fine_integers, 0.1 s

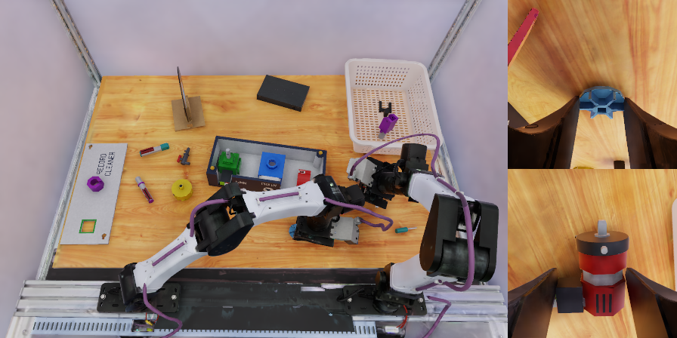R 315 -316 38, 45 40 -80, 89 -30 36, 68. L 183 -107 14, 0 -1 -100, -98 22 0, 44. Camera -171 17 974, 50 1 -87, 1 -100 0
31459,-31591,3760,-23009,-18453,-9937,6754,18315,-10734,1444,19586,-24484,97,4357

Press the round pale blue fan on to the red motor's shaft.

31470,-31594,3771,-23000,-18431,-9955,2735,18294,-10723,1530,19605,-24476,30,0
